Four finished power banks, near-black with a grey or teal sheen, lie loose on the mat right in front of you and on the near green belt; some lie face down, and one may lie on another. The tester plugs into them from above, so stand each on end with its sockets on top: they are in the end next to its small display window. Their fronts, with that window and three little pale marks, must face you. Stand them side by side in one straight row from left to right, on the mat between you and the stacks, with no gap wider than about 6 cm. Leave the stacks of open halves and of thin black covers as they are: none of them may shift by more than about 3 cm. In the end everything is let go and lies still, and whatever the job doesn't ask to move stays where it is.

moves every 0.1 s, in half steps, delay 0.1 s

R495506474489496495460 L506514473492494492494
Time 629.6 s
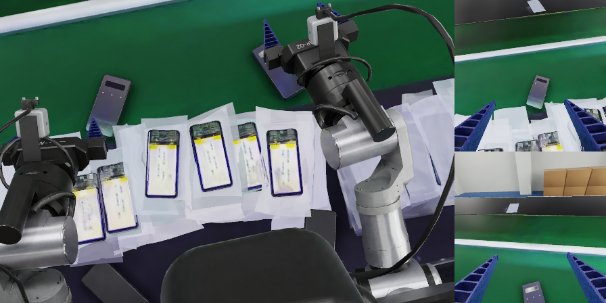C578 R529723365464526589593504537104e573719241 L430727313493559580600501508104e443721206

R491512447477490493460 L510528445481490485495
R486514415468484489460e559486511 L515544413470482479500e483498476
R485520394458482485479e568480525 L520554392463476473500e478496469
R480520387457478482491 L524560382460476477500
R477514390459478483500 L524558384460472477500
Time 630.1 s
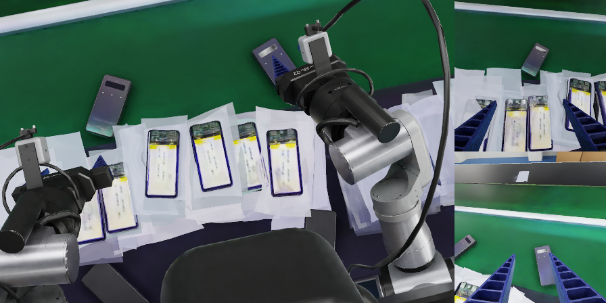C578 R526729341457558569588508548051e581716245 L434739290494581559595486528099e437719201

R482516389456478484500 L528558383460470479500e388462449
R480516389456478484500 L522558382459472483500e334432447
R484518396458478485500e518472557 L523566370454470486500e358426458
R481518400460478487500e521470554 L522568365452468487500e408440469
R493516429472486488500 L523560378457472490500
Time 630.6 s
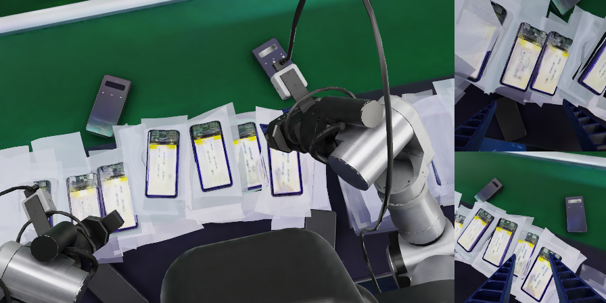C578 R521734314456583534579518558051e584712256 L441753262498596527580485558099e418710192

R493508456483490492500 L521556388461470493500
R497504479491496496500e530474523 L517542416470478495500e478478489
Re531476517 L508526444480488498500e478482497
L503512476490494500500
L501504494
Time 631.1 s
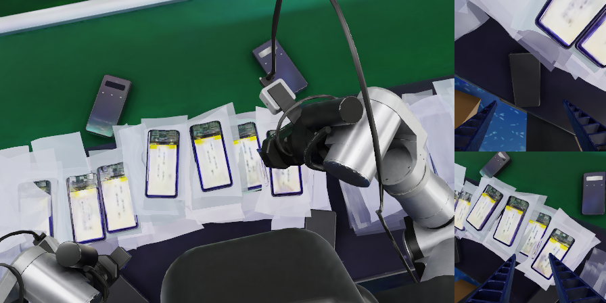C578 R520736306459589522577521560051e589707263 L445764241500600500566500575099e411704188

hold
hold
hold
L499532494507500508500
L498564489513500513500
R493494494504488499500e529472519 L502584480508500510500e508492465
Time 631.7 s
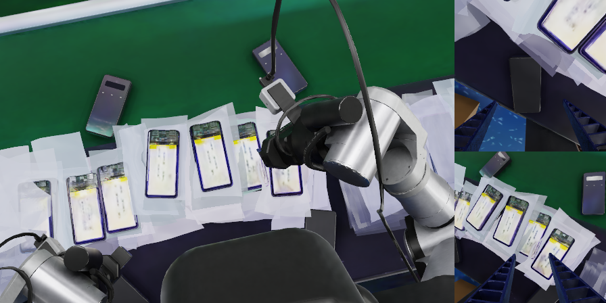C578 R520736306459589522577521560051e590706264 L444768242495600505566499576099e412704186

R486488489509476498500e535460528 L497594487506500510500e511500478
R480480481515460495500 L493574492503502507492
R471474475518450494500 L500552492498502502492
R467472474520450494500e511456543 L498524500500500500460
R469472475520450494500e517446545 L500506500500500500460
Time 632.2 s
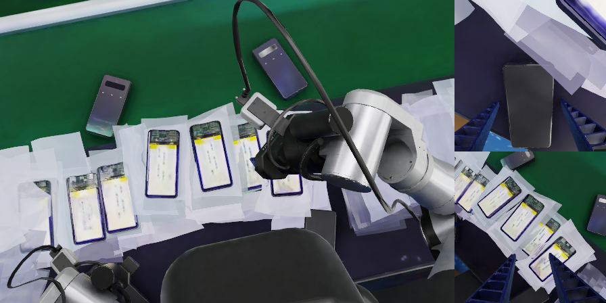C578 R514731301455588517551509585051e594698271 L443786240490599509566500575078e415704181

R469472473520448494500 L500500500500500500460
R467472474521448497500 L498500500500500500460
R467472474521450498500e501458533 L498470500500500500460
R469472473521450498500e502450535 L500440500500500500460
R471472475523450499500 L512406519492496482490
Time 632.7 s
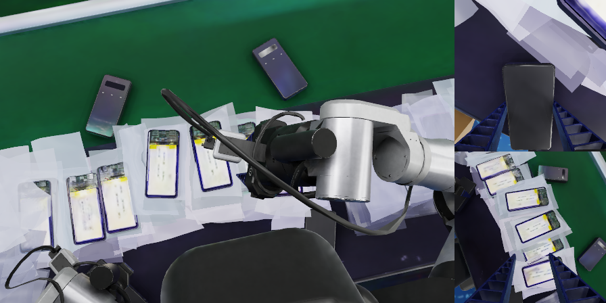C578 R506724294451587511506490599051e594687280 L443780239490599508566501575065e413704186

R467472472521450498500 L522384531479494465490
R467472472523450499500 L525388573480492463490e461498618
R467472472522450501500e488468526 L542404589476492460490e466492642
R468474470522450503500e489466524 L547418601474492459490
R471474475524450501500 L553428602472490459490
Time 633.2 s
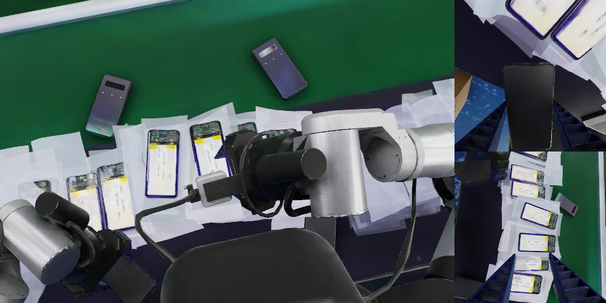C578 R498717288447585506466473590051e591681286 L454756251524596486561496579065e407702206

R469472473524450501500 L559434603470490459490e509470635
R465470472524452503500 L560438599468492460490e520462631
R467474472523454505500 L559436595468494460490
R469474473523454505500 L558436591467494462490
R478482479516468503500 L539452564477494474490
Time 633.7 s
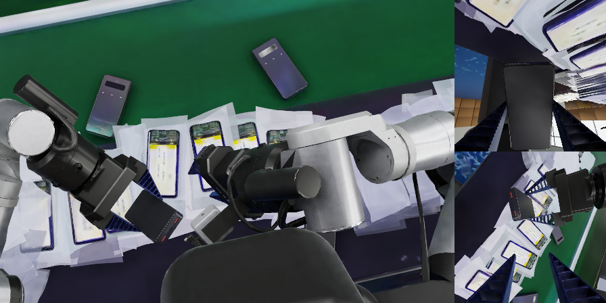C578 R489710281444583500430453554051e586676291 L472737277562569462554498584065e412695240

R485488486510480502500 L521468542485496484490
R494494490506490501500 L511484517492500492490
R497498495 L503496507
hold
hold
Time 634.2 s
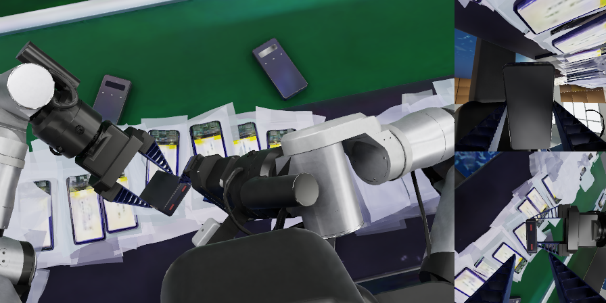C578 R487708279443582499427450546051e584675292 L474733282566562458553501585065e417690250

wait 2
R488516497
R476534499
R470548497
R466554497 Le482480500
R472546496497500497491 Le477474501
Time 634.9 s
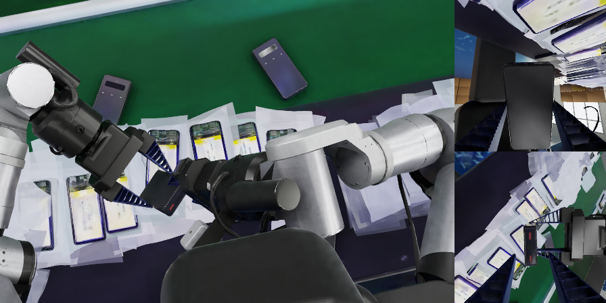C578 R481717279442582499427449545051e580680291 L475732282567561458553500585065e417689250

R480536498497500497491 L494504501
R489518502500500500460
R498508500500500500460
R500502502500500500472 Le482478500
R502500502500500500481 Le484478500
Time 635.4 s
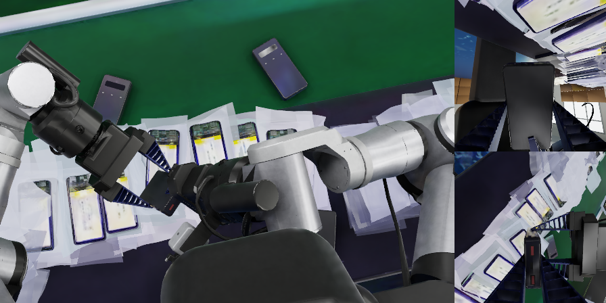C578 R478721278443582498426450546020e577683290 L475733282567561458553500585065e415687251

R502500502500500500481 L500500500502500500531
R502500500500500500481 L500500500500498500531
L479482512500498500525
L460466524500500500506e487450520
R514514493493510496490 L446460539518506502500e478436516
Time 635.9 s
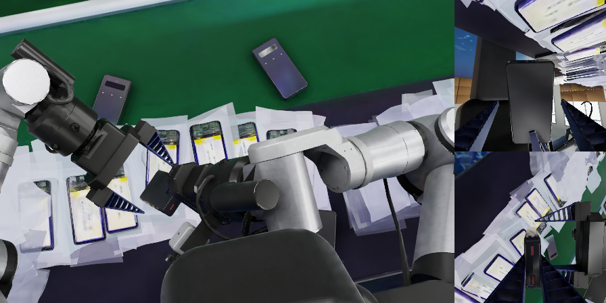C578 R478721279443582498426450546020e578684289 L471728284567561458553499585094e412682252

R528528484485518493490 L437466545536510506500
R551544472480528487490 L443490547544514504500
R565552465475536482490 L448514548550518505500
R570556460473538482490 L455532547549520509500e480474489
R568554462475540482490 L459540544547520510500e480480487
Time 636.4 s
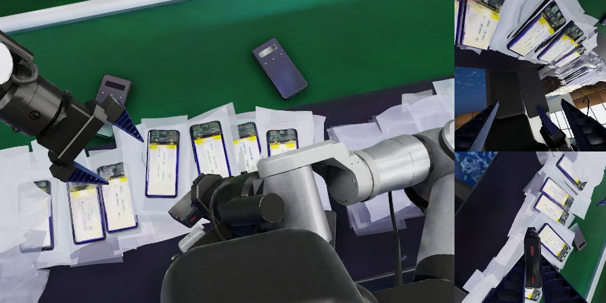C578 R492732272453588496439470573020e582688285 L456728297559578477566470569094e407673252

R568558462476540480490 L463550539544524512500
R566560461478540481490e532512476 L466554535544524514500
R556570469480542481490e526512477 L468558534542524515500
R547578474480540481490 L470558532541528517500
R526574483487530487505 L472560533541528519500
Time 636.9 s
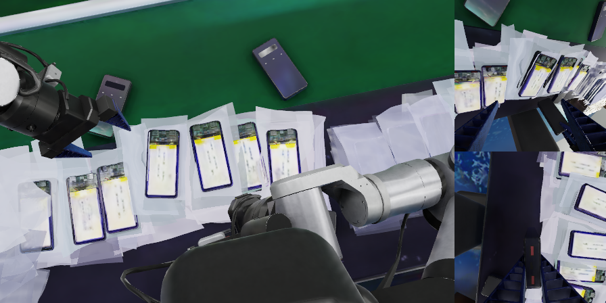C578 R507750264467594493470496595020e588694278 L447742308544590500584459536094e404673248

R508564492492516492500 L473560531538528521500
R501546494495506497500 L473560529536530524500
R502532498 L473560529535530526500
R500518498e502496502 L473560529533530526500
R500510500e498494508 L472562526531530527500
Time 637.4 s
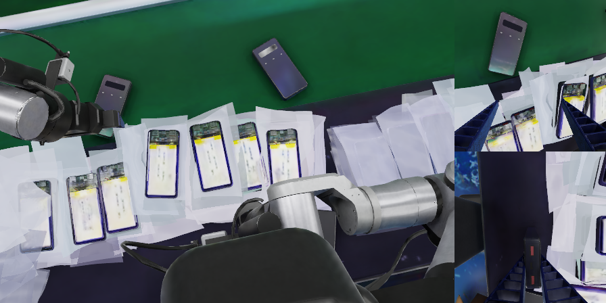C578 R508760263469595492477500597020e590698274 L439757319525594524597474498094e403677244

R502504502500500498530 L474556527528530529500
R503504503500502498530 L476554525526528530500
R506484501500500500520 L484540519518520522500
R510466502 L493528505508514512500e507518495
R515448507 L493512503503508505500e503512495
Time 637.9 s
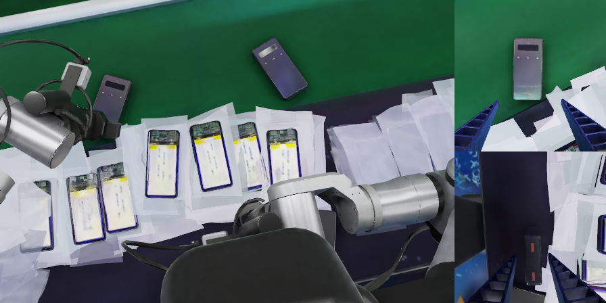C578 R509757263470595492477501597049e591695276 L433768326511591540597500475094e404681243

R519438508 L497506495
R513452507 L499502496
R507468506e503470523 L499504494
R506486501e500478518 L501504494
R502496502 L501504494
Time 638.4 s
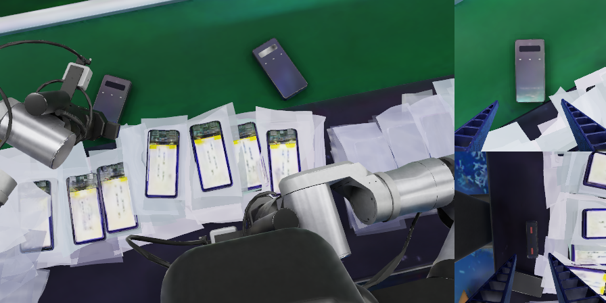C578 R513747264469595492477500597049e592690280 L433768326511591540597499474094e404683242

L501502496
hold
hold
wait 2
L503528513
L508554528
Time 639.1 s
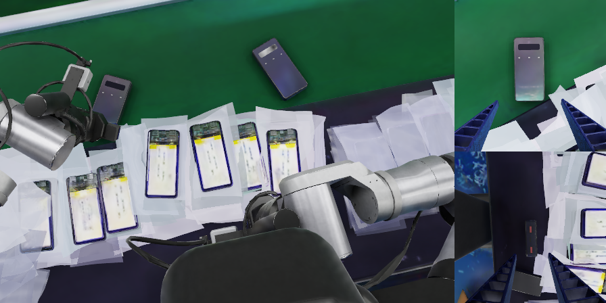C578 R513747264469595492477500597049e593689280 L433770327512591540596499474094e407684244

L508574530
L505578534
Re497486512 L501564525
Re497484514 L496544518
L494522509500496502460
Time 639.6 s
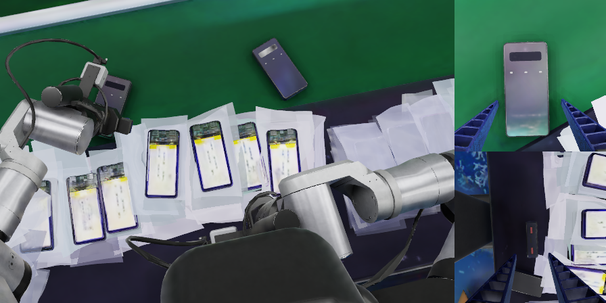C578 R513747264469595492477500597049e593688281 L435787334512591540596499473094e418691250

L498506502500498502460
L498500500500500500460
L500500500500500500460
R497478516 L500470500500500500460
R493456533500504500500 L500438500500500500460
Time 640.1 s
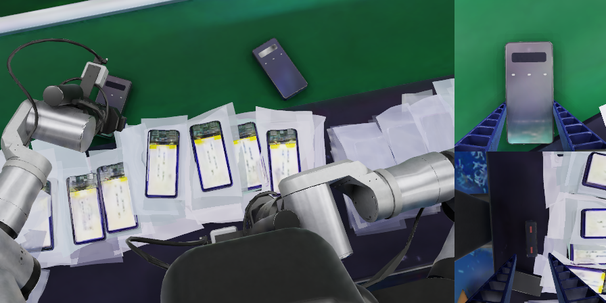C578 R513746264470595492477501597049e593686282 L435787334511591539597500474065e418691250

R479438559496524509500 L514400493521508490490
R469430565490542518500 L532376485541514480490
R460432571487546522500 L552390448546518477490e409496367
R452438567483546523500 L577404429546518475490e437510361
R448444568479546522500 L584418416547516474490
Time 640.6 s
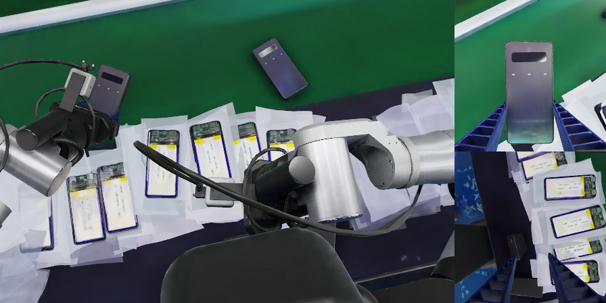C578 R504729279454588494508511599049e594680284 L443759326528572564593496464065e400687226

R446448568479544522500 L583422414549516474490
R440448567476542523500 L584430408548514476490
R441446565474540523500 L580434409548512476490
R445448564473538521500 L574432414546510475490
R445448562473536521500 L567434421546508479490
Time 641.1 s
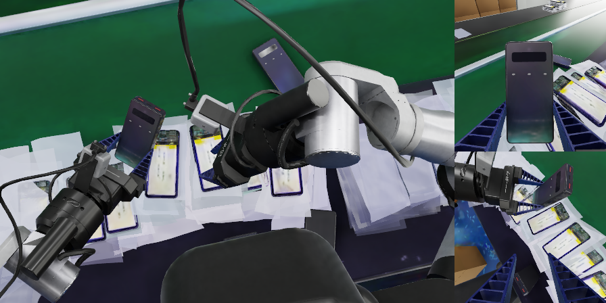C578 R491717294437578495537535586049e592681285 L463742306547533582587497451065e400694195

R461462547480526516500 L547448445534504485490
R475474529487516512500 L526468465519502490490
R489488514495508505500 L509482486509500496490
R495494505 L503492497
L500496502
